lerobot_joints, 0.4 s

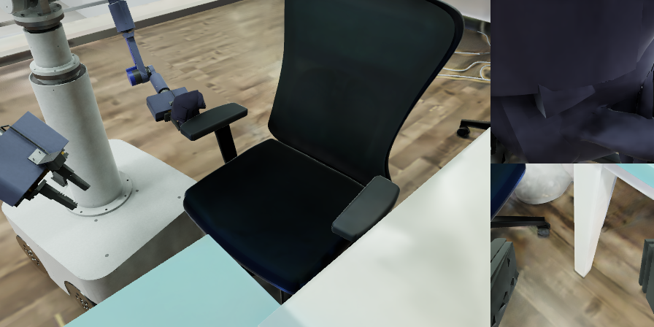R joints 9 26 3 -138 17 55 63, 374 -299 875, 63 34 -70, 48 -88 1, 41. L joints 86 109 -97 -63 45 -53 -6, 80 243 607, 89 -36 -29, -38 -93 0, 33. Camera 906 -510 1353, -46 62 -64, 80 60 0
{"right_j1.pos": 9.1, "right_j2.pos": 26.0, "right_j3.pos": 3.1, "right_j4.pos": -137.5, "right_j5.pos": 17.1, "right_j6.pos": 54.9, "right_j7.pos": 62.7, "right_grip.pos": 49, "left_j1.pos": 85.8, "left_j2.pos": 109.4, "left_j3.pos": -96.9, "left_j4.pos": -62.8, "left_j5.pos": 44.7, "left_j6.pos": -53.2, "left_j7.pos": -6.2, "left_grip.pos": 40}

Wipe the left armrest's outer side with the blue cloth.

{"right_j1.pos": 9.1, "right_j2.pos": 26.0, "right_j3.pos": 3.1, "right_j4.pos": -137.5, "right_j5.pos": 17.1, "right_j6.pos": 54.9, "right_j7.pos": 62.7, "right_grip.pos": 50, "left_j1.pos": 85.8, "left_j2.pos": 110.0, "left_j3.pos": -96.8, "left_j4.pos": -62.4, "left_j5.pos": 44.8, "left_j6.pos": -53.3, "left_j7.pos": -5.5, "left_grip.pos": 0}
